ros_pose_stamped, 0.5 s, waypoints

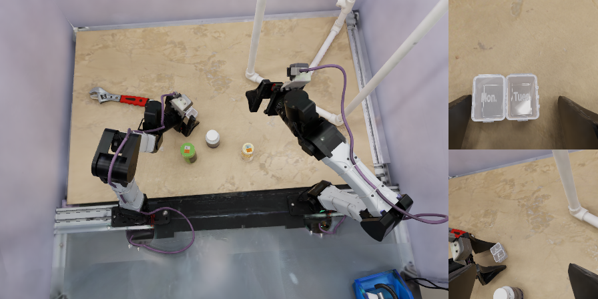R 294 -115 313, 87 33 -37, 17 -89 -42, 87. L 359 125 19, 56 -70 -45, -77 -63 2, 83. Camera -123 19 1215, 27 -1 -96, -6 -100 -1
right_pose: {position: {x: 0.2936, y: -0.1148, z: 0.3131}, orientation: {x: -0.825, y: 0.040, z: -0.515, w: 0.228}}
right_gripper: {position: 0.0868}
left_pose: {position: {x: 0.3587, y: 0.1246, z: 0.0193}, orientation: {x: 0.770, y: -0.360, z: 0.473, w: 0.232}}
left_gripper: {position: 0.0832}

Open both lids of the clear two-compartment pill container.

right_pose: {position: {x: 0.3186, y: -0.0522, z: 0.2544}, orientation: {x: -0.788, y: -0.177, z: -0.503, w: 0.309}}
left_pose: {position: {x: 0.3696, y: 0.1247, z: 0.0256}, orientation: {x: 0.776, y: -0.344, z: 0.479, w: 0.221}}
left_gripper: {position: 0.0628}
